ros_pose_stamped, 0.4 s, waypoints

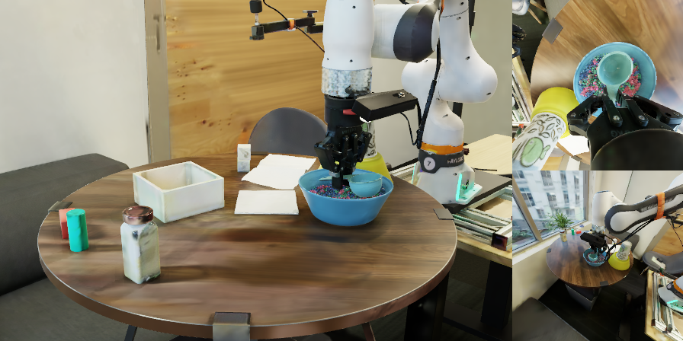R 606 157 66, -2 0 -100, 100 0 -2, 23. Camera 1388 808 431, -62 -71 -32, -75 66 0
pose: {position: {x: 0.6057, y: 0.1568, z: 0.0662}, orientation: {x: -0.708, y: -0.707, z: 0.009, w: 0.006}}
gripper: {position: 0.0227}

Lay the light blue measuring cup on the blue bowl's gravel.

pose: {position: {x: 0.6108, y: 0.1547, z: 0.0561}, orientation: {x: -0.708, y: -0.706, z: 0.005, w: -0.008}}
gripper: {position: 0.0441}
